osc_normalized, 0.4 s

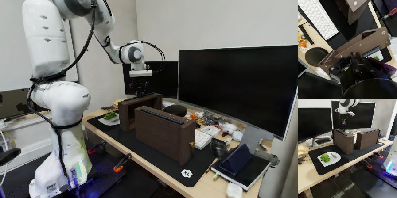R 509 115 215, 0 0 -100, -78 63 0, 20. Camera -164 -589 488, 70 65 -29, 67 -74 -3

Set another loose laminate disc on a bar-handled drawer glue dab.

[0.004, -0.001, -0.029, 0.000, 0.000, 0.000, 0.55]
